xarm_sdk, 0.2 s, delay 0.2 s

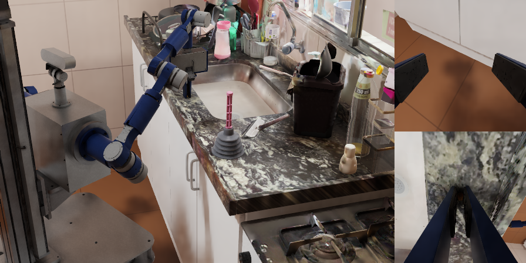R 492 -182 12, 1 1 -100, -94 35 0, 8. L 567 391 -582, 73 2 -68, 2 -100 -2, 86. Base. Camera -871 -1633 903, 62 63 -47, 72 -70 0
right.set_servo_cartesian([492.1, -182.0, 12.3, -179.9, 0.7, -110.5])
right.set_gripper_position(74)
left.set_servo_cartesian([566.9, 390.5, -582.2, -178.7, -46.8, 0.2])
left.set_gripper_position(850)
base.move(0.0, 0.0, 0.0)

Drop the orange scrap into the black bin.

right.set_servo_cartesian([492.8, -182.3, 12.4, -179.5, 0.8, -110.5])
right.set_gripper_position(0)
left.set_servo_cartesian([567.2, 390.2, -582.2, -178.8, -46.8, 0.1])
base.move(-0.2, 0.0, 0.0)
